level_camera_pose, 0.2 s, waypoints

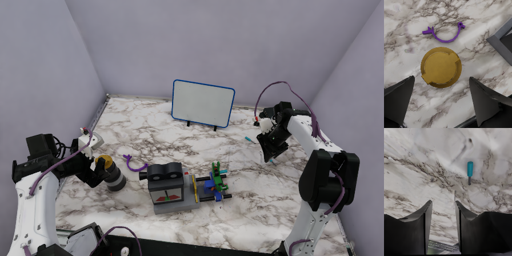R 349 714 436, -10 99 14, 88 2 48, 37. L -306 637 337, 45 64 63, 81 0 -59, 87. Camera 810, 2 78 63, 100 -3 0
R587678359490599514588502548037 L423659334545564563581500441087

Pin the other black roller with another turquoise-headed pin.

R590682366486597519583501555037
